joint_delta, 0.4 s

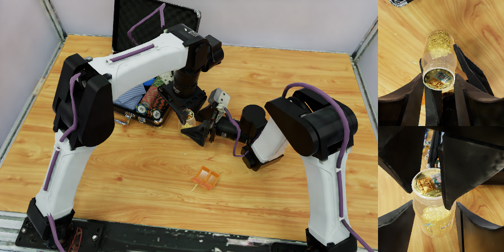R joints 30 128 42 85 -44 0, 333 25 57, 26 96 -2, 96 -26 -2, 50. L joints -40 128 116 -79 -12 -88, 334 29 97, 13 16 -98, 75 -66 -1, 39. Camera -110 -17 719, 55 5 -84, 10 -99 0

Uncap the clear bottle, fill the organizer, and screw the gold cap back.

R500500500499502500457 L500510514451505269461
